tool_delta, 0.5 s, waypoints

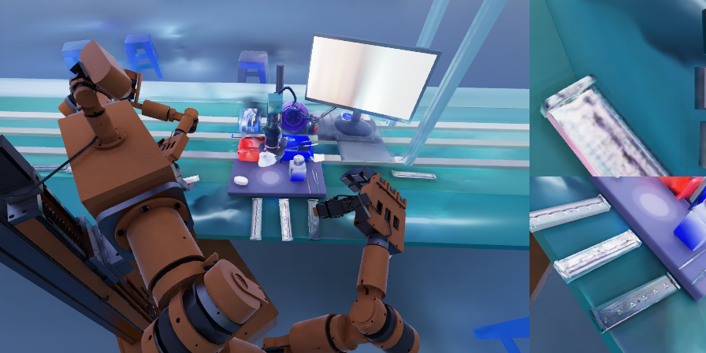R 180 581 435, -69 70 18, -71 -61 -35, 114, tips -129 -32 146, -226 -161 109, -204 -194 106, -176 -220 93. L -361 839 785, 40 91 11, 55 -14 -82, 65, tips -133 56 132, -158 128 128, -133 156 128, -108 181 116. Camera 845, 0 72 69, 100 0 0

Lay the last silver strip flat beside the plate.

R500500500t500499500i500500500m500500500r500500500 L498500504499500500499t500500500i500500500m500500500r500500500
